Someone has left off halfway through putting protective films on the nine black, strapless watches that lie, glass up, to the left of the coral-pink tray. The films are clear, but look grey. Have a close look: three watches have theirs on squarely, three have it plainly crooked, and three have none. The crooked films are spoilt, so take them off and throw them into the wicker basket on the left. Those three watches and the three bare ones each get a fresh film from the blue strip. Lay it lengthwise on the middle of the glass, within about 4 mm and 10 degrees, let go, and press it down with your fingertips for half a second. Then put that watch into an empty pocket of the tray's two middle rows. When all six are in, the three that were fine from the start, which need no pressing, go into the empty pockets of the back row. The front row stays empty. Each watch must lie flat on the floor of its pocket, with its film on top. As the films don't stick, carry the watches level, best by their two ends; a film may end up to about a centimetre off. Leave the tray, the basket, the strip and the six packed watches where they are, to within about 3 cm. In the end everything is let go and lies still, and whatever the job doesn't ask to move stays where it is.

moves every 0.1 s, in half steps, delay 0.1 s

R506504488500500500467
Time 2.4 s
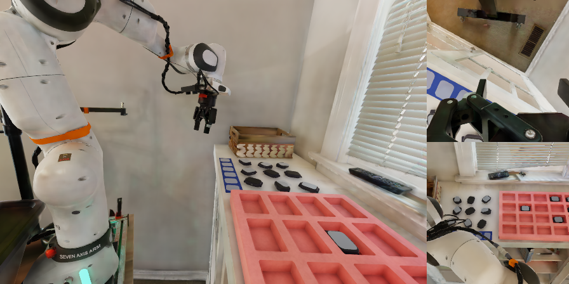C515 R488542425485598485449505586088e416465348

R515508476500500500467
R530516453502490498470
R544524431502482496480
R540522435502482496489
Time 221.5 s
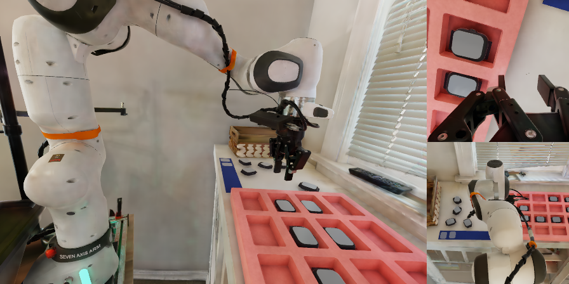C515 R555556367501600501470499595045e437467346

R526506579498496504500
R527504591498494504500
R524504577
R523506583500496504500
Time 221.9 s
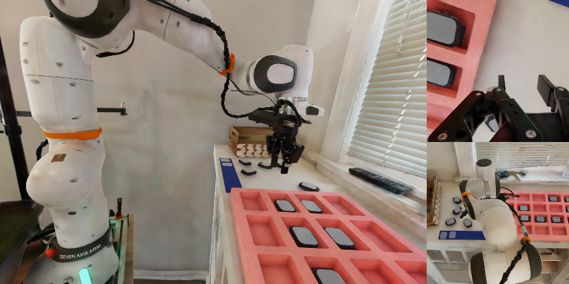C515 R556556378501600500466500594045e440468349

R523506587500496504500
R523506597500496504500
R521506581
R523508583500496504500
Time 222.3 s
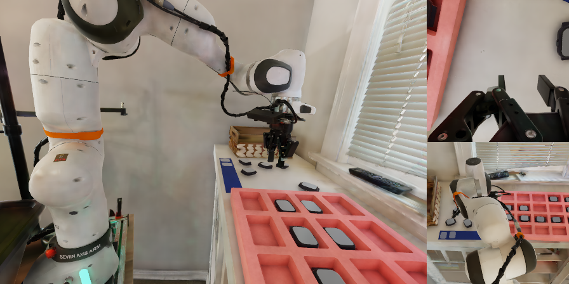C515 R558556389501600500462500592045e443469352

R523508587500496504500
R525508597500494504500
R521508583
R521510587500496504500
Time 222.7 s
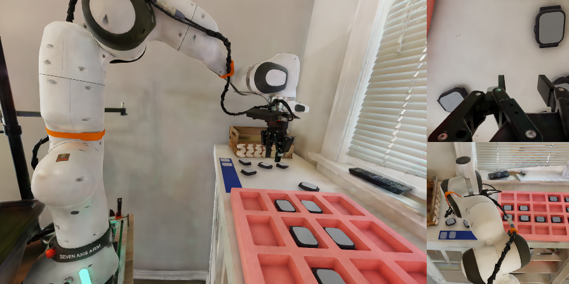C515 R559555399502600500458501591045e446471356

R523512589500496504500
R523514599500496506500
R521514583500498506500
R522526575498496504500
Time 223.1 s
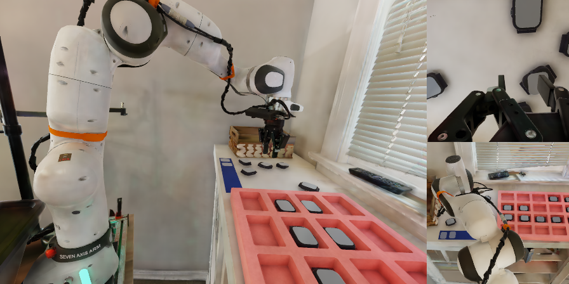C515 R560556413501600500454500589045e451473360

R520536565498494504500
R518540559498494504500
R517534547
R517536535500494502500
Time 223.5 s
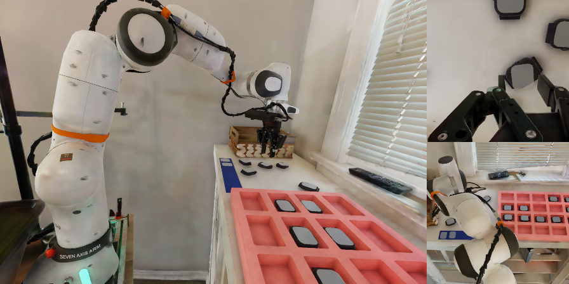C515 R561559420500600500451500587045e454476364

R515536524500494502500
R515536518500492502500
R515534518500492500500
R515534517502490500500
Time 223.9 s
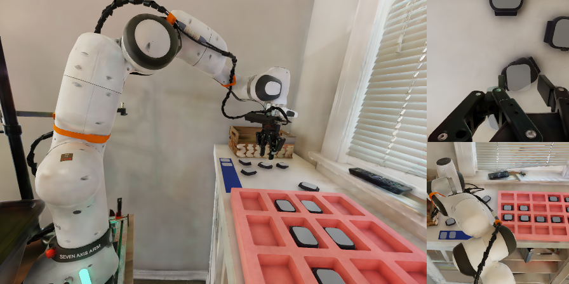C515 R561563421499600499449500586045e456477365

R515534517502488500500
R514532514502488500500
R514532514502490500500
R512530512502490500500
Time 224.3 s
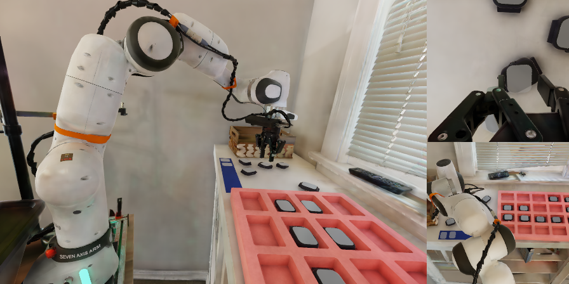C515 R562565422499600499445500583045e457478366

R512526512502492500500
R510522512
R510520510
R510518510
